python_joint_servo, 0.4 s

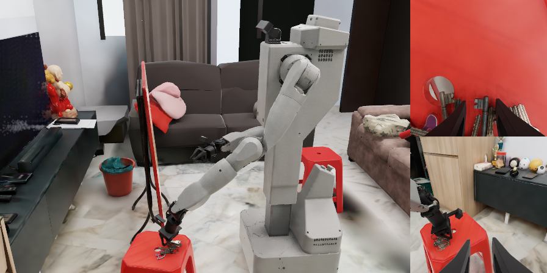R joints 12 -6 23 99 0 0 16, 507 56 313, 77 63 -8, 63 -77 0, 22. L joints 34 18 -23 -21 -13 16 39, 659 360 20, 28 -21 -94, -61 -79 -1, 30. Torso joints -357. Base. Camera 604 1826 1092, -9 -94 -34, -100 9 0
right.servo_j([0.210, -0.112, 0.394, 1.732, 0.004, -0.006, 0.280])
right.gripper.move(0.022)
left.servo_j([0.595, 0.320, -0.406, -0.358, -0.233, 0.287, 0.684])
left.gripper.move(0.030)
torso.move(-0.357)
base.move(0.000, 0.000, 0.000)

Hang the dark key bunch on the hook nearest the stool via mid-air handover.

left.servo_j([0.595, 0.318, -0.406, -0.348, -0.233, 0.283, 0.683])
left.gripper.move(0.029)
base.move(0.000, 0.000, -0.001)
